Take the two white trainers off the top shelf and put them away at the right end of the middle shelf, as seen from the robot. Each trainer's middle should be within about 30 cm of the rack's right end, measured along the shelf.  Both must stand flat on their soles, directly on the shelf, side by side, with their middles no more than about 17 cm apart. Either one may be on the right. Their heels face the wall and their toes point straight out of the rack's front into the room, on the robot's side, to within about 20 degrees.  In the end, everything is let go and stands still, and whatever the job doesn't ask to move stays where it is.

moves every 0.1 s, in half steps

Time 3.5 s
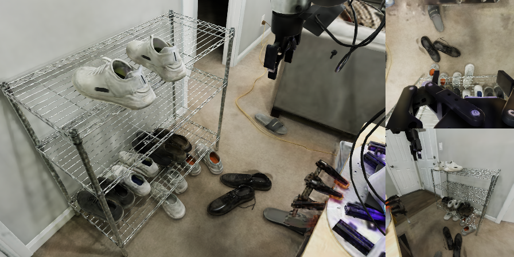C544 R563595405513599504437512424088e648490338

R478492520499490508464
R454486538499478516464
R452484542499476516467
R441480551496472520477
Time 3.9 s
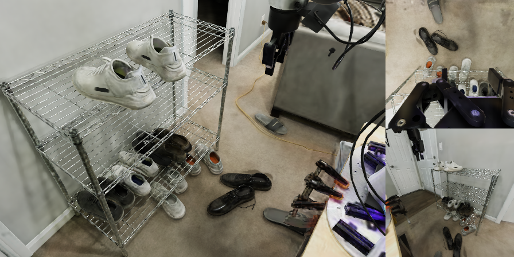C544 R560594409508599507441510420066e648489339

R431478556494468522486
R437482549494470520500
R431480552494468520500
R427480556494464522500
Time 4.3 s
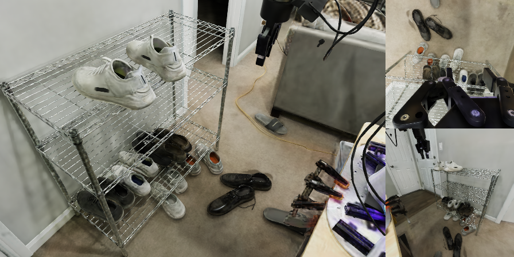C544 R551591417496600506453503412052e644489343

R436482544494470520500
R433480550494468520500
R427480556496466522500
R436482546496470520500
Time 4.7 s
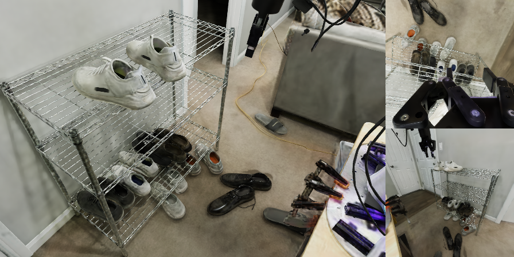C544 R543588424486599503467498406052e640489348

R431480552496468522500
R427480558496464522500
R437482549498470520500
R433480556498468520500
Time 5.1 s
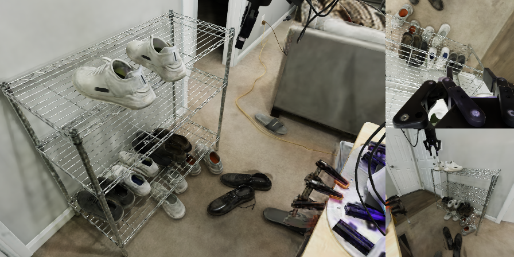C544 R535586430476597498481494402052e635490353

R426480560498466522500
R435482550498470520500
R431480556498468520500
R429480558498464522500
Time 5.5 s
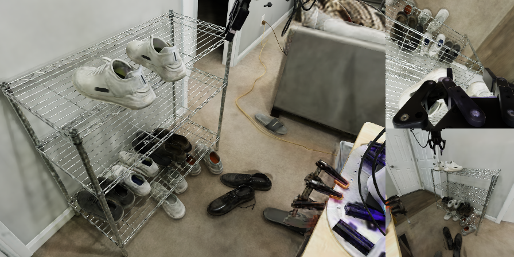C544 R528584436468594495494493400052e630491357

R438480547496470518500
R437480551496468518500
R439480551496468518500
R441480551496468518500
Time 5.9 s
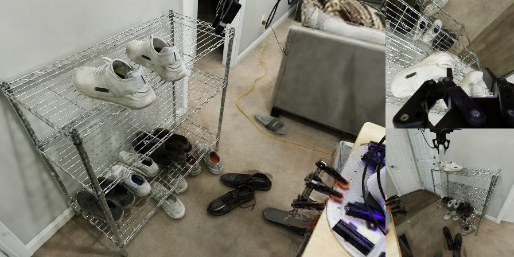C544 R519581443459590489510493401052e623494364

R458484540497476514500
R463486537497480512500
R467486531497480510500
R467486527497482510500
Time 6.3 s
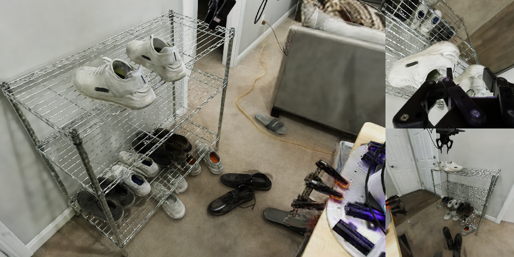C544 R514580448455588485519493402052e618496368

R472486526497482510500
R474488524495484508500
R478490520495486508500
R478490520497488508500
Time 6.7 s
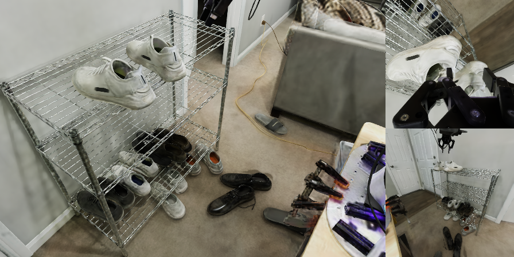C544 R511579451453587482524493403052e615498371

R478490518497488508500
R480490516497488508500
R485490511497490506500
R489492509498492504500
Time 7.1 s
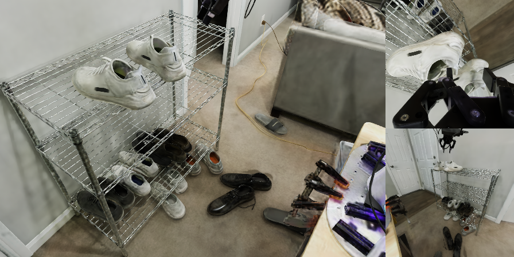C544 R509578453452586481527494404052e614499373

R491492505498492504500
R494492501496492504500
R494494501496494504500
R496494502496494504500
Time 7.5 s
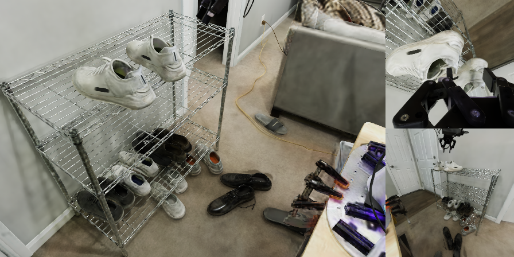C544 R508578453452585480528493404052e613500374

R496496504
R496498502
hold
hold
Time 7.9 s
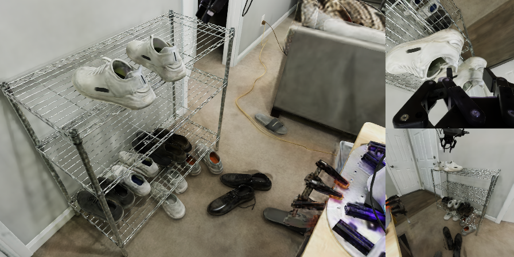C544 R508577453451584478530493405052e613501375

hold
hold
hold
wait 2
R480510498500486496500
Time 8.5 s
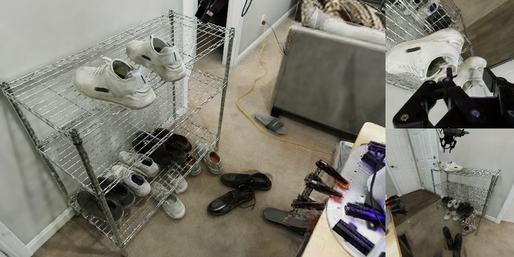C544 R508577453451584477531492405052e612501376

R458520496499470494500
R438530498499458492500
R425542505499450490500
R421550513501448488500
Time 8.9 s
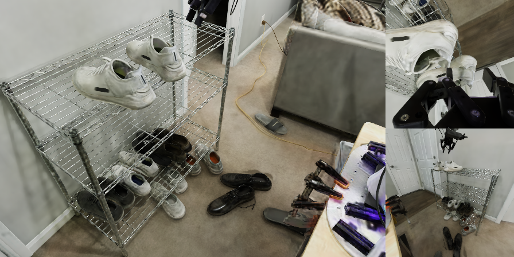C544 R500579449458584466549489413052e605508382

R418552517501446486500
R426564515503454488500
R433574512505462490500
R447576507507476493500
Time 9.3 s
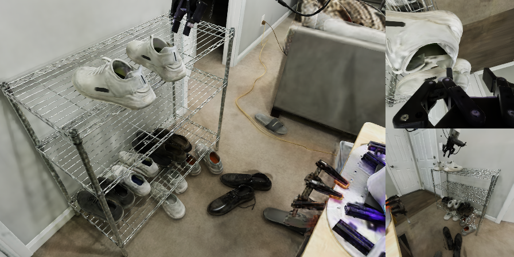C544 R490588448470585456566485427052e594524392

R462576499507486495500
R474566494506494497500
R483554490508496497500
R485544493510500497500
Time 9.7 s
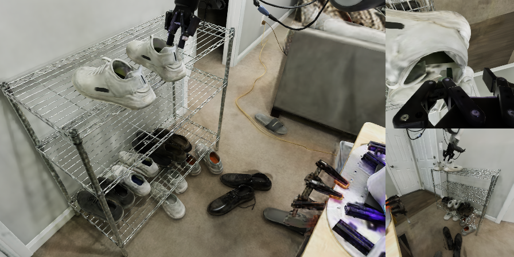C544 R487597446473584454569484430052e590531395

R488534495510500497500
R493532493510500497500
R494532495508500497500
R494532495508500497500
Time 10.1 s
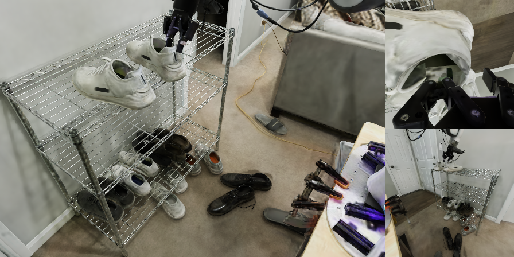C544 R486600445473584454569484430052e590532394

R494532495508500497500
R492532495510500497500
R492534495510500497500
R492532495510500497500
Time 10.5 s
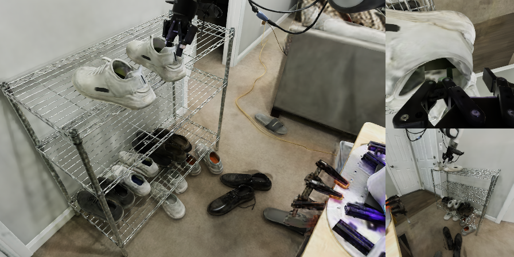C544 R485603444473584454569484430052e589532394

R496526498510500497500
R498520500510502497500
R498516502508502497500
R500512502508500497500
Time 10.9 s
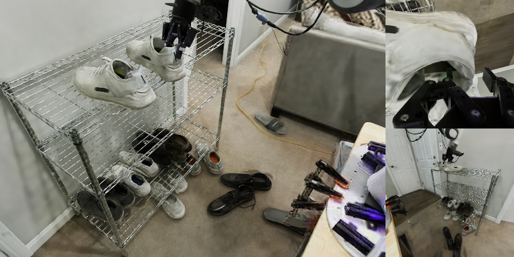C544 R485605444473584454569484430052e589532393

R500510500508500497500
R500510500508500497500
R498510500508500497500
R500506498506500497500
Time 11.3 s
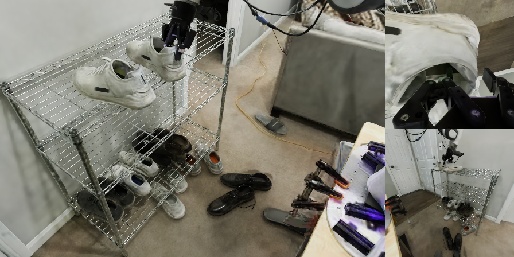C544 R484606444473586456569486429052e589532393

hold
R504496498
R506494501
R506494503
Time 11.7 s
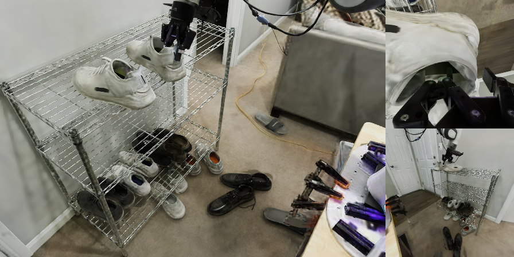C544 R484606443474587457570486430052e589531392

R504498502
hold
hold
hold
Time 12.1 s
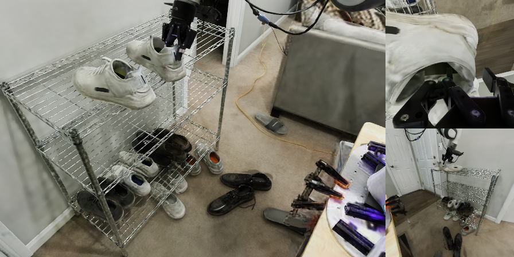C544 R485606444474587458570486429052e589530392

hold
hold
hold
R498500500498502500460
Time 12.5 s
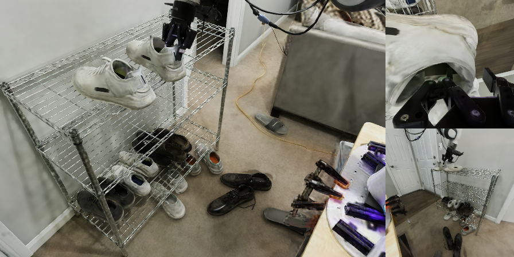C544 R485606444474587458569486429052e589530392

R498500500500500500460
R498500500500500502460
R498500500500500502462
R498500500500500502471
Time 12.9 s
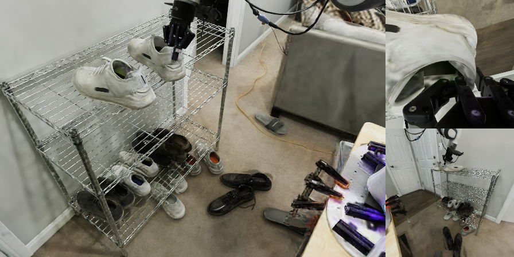C544 R485606444474587458569486429021e589530392

R500500500498500500479
R500500500498500502480
R500500500498498502480
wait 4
R495478506500508502490
R491456509500516500490
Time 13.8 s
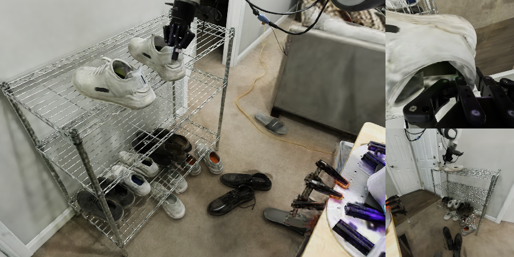C544 R485606444474587458568486428020e589530392

R482454518500530500490
R473454528500544500490
R467462533502552502490
R469470533504556502490
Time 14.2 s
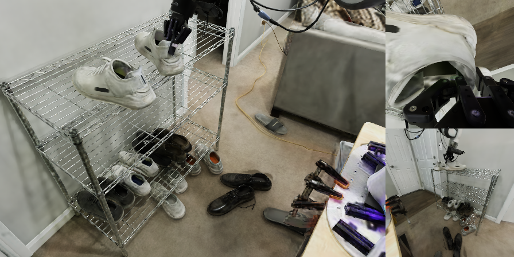C544 R482603448467586461556485419020e590529392

R471478530504556500490
R474480526502558498490
R474478524502558498490
R474478524502558498490
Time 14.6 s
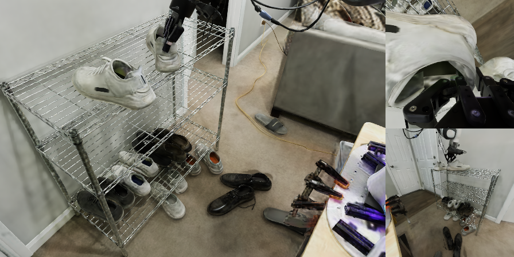C544 R477603454458586472530484406020e590527390

R474476526504558500490
R476476526504558500490
R476476526502558500490
R476476526502558500490
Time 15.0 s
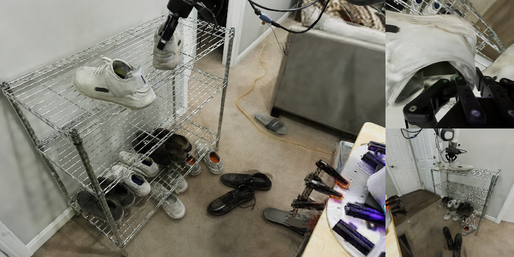C544 R473603459452587485503484401020e589525387

R476476526502558502490
R475476528502558502490
R475476528500558502490
R475476528500556502490
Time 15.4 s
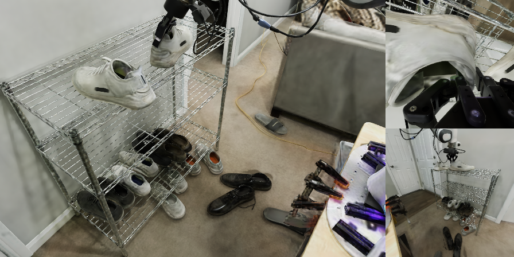C544 R470603463450586497476483404020e587525384

R473478530502556502490
R471480534502556502490
R469484535504558500490
R469488537504556500490
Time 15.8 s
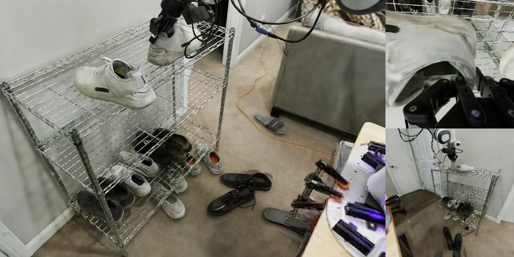C544 R468602467449586507454480413020e585525381

R464486539504556500490
R460484541504556502490
R458484542506556503490
R456482544506556503490
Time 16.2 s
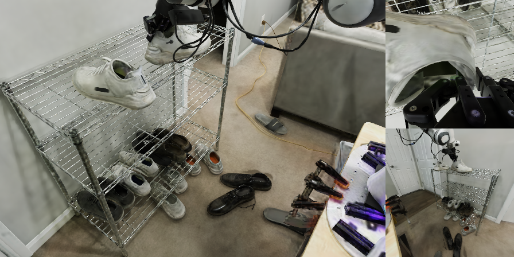C544 R465602471453586518432478430020e581529379

R456484542506552503490
R458482538508546503490
R461484533508540501490
R470484523508526499490
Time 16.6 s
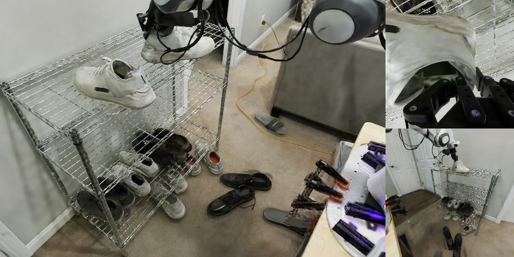C544 R461602476458586530417477450020e576536378

R472484520506522499490
R476482518504522498490
R478482520504524498490
R476482518504526498490
